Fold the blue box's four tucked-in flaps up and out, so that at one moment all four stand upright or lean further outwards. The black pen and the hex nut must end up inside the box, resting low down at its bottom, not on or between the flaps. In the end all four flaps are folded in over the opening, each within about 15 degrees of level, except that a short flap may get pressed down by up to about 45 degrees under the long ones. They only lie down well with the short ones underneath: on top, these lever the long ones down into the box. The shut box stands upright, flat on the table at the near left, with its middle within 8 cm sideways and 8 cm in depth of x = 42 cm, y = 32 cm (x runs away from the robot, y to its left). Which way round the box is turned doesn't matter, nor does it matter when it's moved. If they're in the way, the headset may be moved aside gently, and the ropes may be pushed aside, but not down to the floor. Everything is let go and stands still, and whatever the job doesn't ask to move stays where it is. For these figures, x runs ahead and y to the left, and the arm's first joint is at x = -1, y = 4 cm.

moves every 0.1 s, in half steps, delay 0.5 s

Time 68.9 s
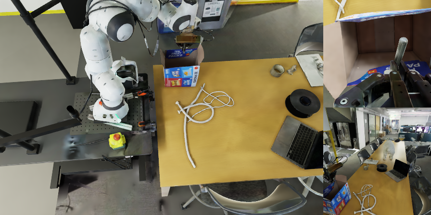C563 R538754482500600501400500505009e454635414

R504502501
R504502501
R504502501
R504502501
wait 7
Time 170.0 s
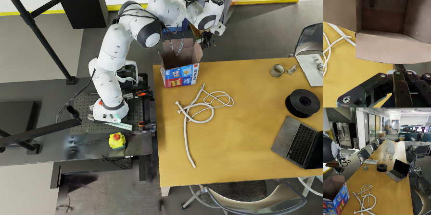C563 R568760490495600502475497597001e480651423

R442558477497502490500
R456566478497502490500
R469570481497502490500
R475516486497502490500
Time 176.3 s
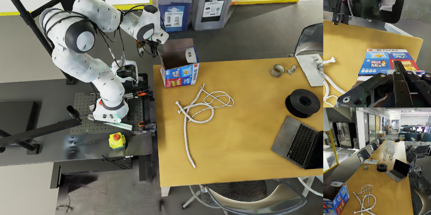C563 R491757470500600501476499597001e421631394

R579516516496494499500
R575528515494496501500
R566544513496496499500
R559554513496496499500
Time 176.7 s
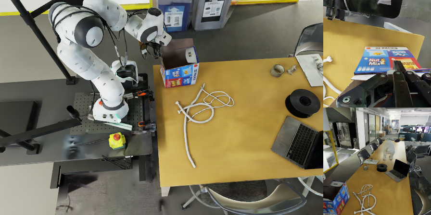C563 R496761473499600502477498597001e428630399

R547564508496496499500
R535570507
R529516502
R527460498498498499500
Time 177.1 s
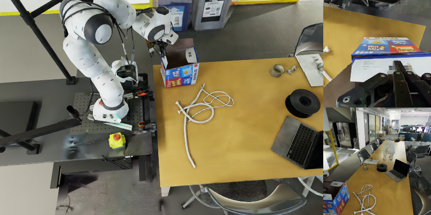C563 R505762476499600502477498597001e436631404

R542412492506498499500
R552384482512498501500
R558376471518498506500
R560378466521498509500
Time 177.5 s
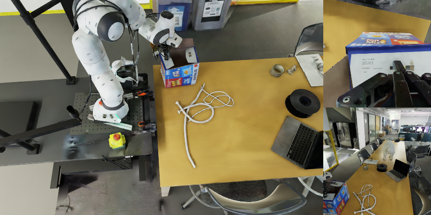C563 R510771477499600501476498597001e445632410

R556398455525496510540
R552418447530496511540
R529448457521494509540
R526470447523494510533
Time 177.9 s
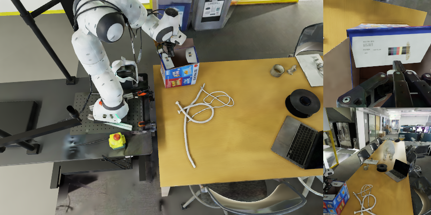C563 R517763478499600506476494597001e444632408

R523482442527494511524
R521488443527496511514
R526492431530496511505
R524496433531494512500
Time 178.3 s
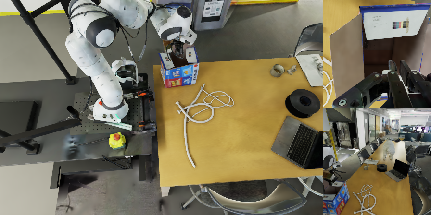C563 R528749472497598520477480595018e440631403

R522498439530494511500
R514498460522494507500
R512496471519494508500
R510494480518494506500
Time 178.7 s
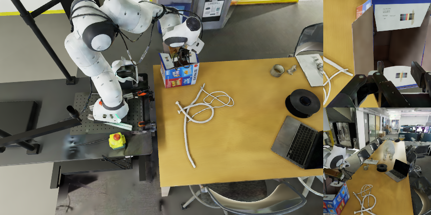C563 R535747462493594534478465591046e441631400

R512492481518494506500
R513492480517494508500
R511492483515496507500
R511492486514496505500
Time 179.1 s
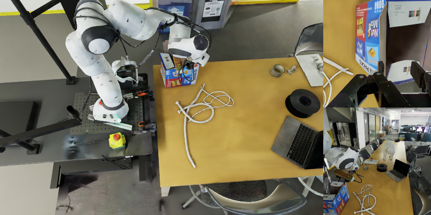C563 R538748454490589545480454586047e443631398

R509492489512496504500
R507492491512494504500
R507490491512494504500
R505490494511494506500
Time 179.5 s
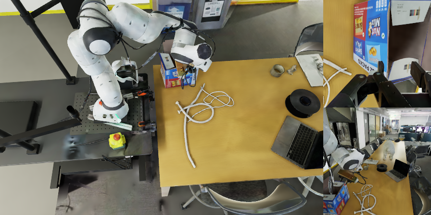C563 R540748450489585551480448583047e446631398

R502490497509496505500
R500490503508496503500
R498488506506496502500
R496488505505496504500
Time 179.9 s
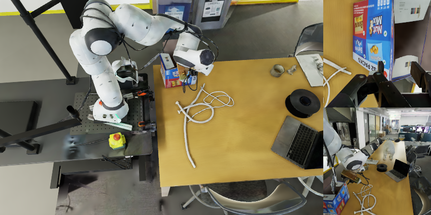C563 R542749447488583555481444580047e448632398

R496488505503496502500
R498490503
R499494502
hold
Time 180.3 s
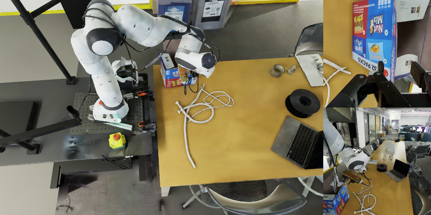C563 R543749446487582556481442579047e449632398

hold
hold
hold
hold
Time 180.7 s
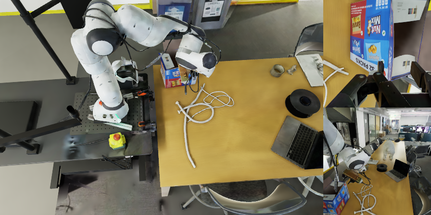C563 R542747446486581557481441578047e450632398

hold
hold
hold
R499518512502500501500
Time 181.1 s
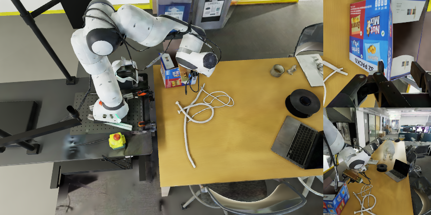C563 R542747446485580558480441578047e450632398

R496536525
R496534522
R497542523503500500500
R500542523
R503542522
R502534517
R501530516
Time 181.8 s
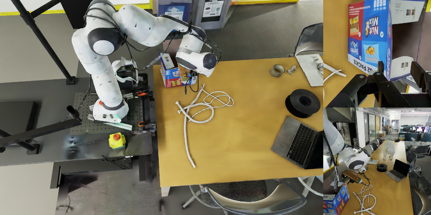C563 R541749448484580558481440577047e451632399

R502526514499504494500
R502522514499504494500
R500524513
R497524510
